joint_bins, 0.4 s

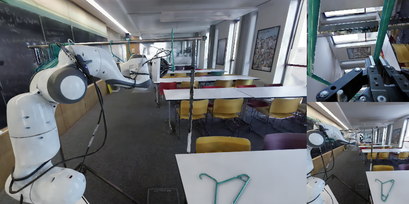R joints 29 4 -24 -94 -103 154 23, 772 47 685, 94 -34 -1, 3 10 -99, 9. Camera -49 -525 772, 71 64 -31, 66 -75 -3

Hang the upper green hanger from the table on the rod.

127 151 130 151 141 127 124 0
